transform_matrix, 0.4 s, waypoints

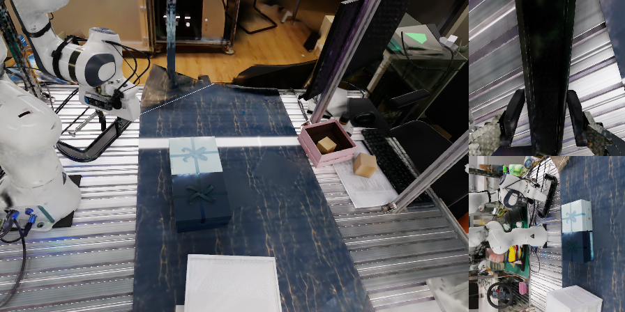R 136 249 32, -9 -17 -98, 88 -48 1, 46. Camera 317 -508 773, 22 63 -74, 97 -17 15
matrix: 0.471 0.877 -0.090 0.136 0.860 -0.480 -0.175 0.249 -0.196 0.005 -0.981 0.032; gripper: 0.046

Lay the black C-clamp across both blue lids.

matrix: 0.453 0.889 -0.069 0.135 0.877 -0.459 -0.144 0.256 -0.159 0.004 -0.987 0.125; gripper: 0.000
